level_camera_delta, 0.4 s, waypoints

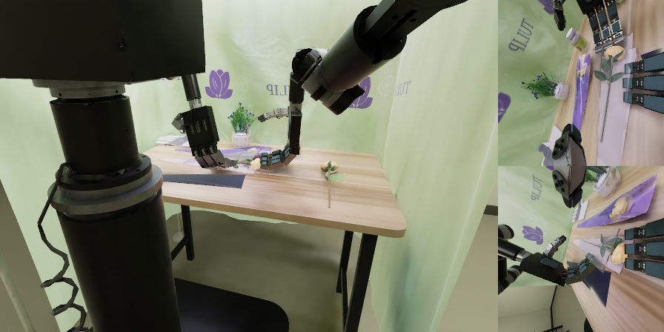R 48 272 997, -98 2 19, 7 -89 45, 114, tips -112 -42 144, -160 -171 130, -135 -194 128, -109 -213 122. L -152 307 995, 28 27 92, 74 55 -39, 114, tips -111 41 144, -159 172 130, -134 194 129, -109 215 122. Camera 408, 0 38 92, 100 0 0

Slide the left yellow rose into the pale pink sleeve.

R491500506501500501499t500500500i500501500m500500500r500501500 L500499500500500500500t500500500i499501500m499501500r500500500
